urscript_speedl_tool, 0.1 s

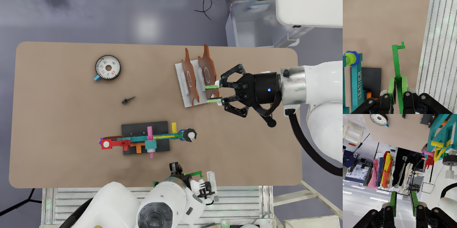R 146 637 108, -88 48 -2, 15 24 -96, 24. L 87 820 -144, 26 96 7, 23 1 -97, 8. Camera 1020, 6 99 8, 100 -6 0

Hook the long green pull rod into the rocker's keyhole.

speedl(in_tool([-0.037, 0.020, 0.070, 0.12, -0.74, -0.11]), a=5) # right
rq_move(179) # right
speedl(in_tool([0.008, -0.017, -0.053, -0.01, 0.04, -0.49]), a=5) # left
rq_move(255) # left
